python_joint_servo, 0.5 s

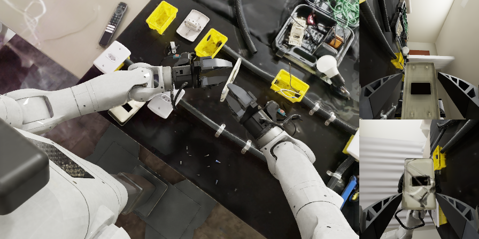R joints -27 -35 -27 -73 135 25 57, 419 -119 140, 31 95 -8, 1 -8 -100, 72. L joints 83 -77 -56 -76 -102 19 -19, 475 -81 137, 66 -75 7, -1 9 100, 90. Camera 134 -152 826, 20 14 -97, 58 -81 0
right.servo_j([-0.470, -0.615, -0.476, -1.267, 2.352, 0.440, 0.999])
right.gripper.move(0.072)
left.servo_j([1.451, -1.350, -0.972, -1.332, -1.785, 0.332, -0.338])
left.gripper.move(0.090)

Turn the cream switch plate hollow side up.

right.gripper.move(0.056)
left.servo_j([1.435, -1.373, -0.961, -1.318, -1.776, 0.327, -0.330])
left.gripper.move(0.081)
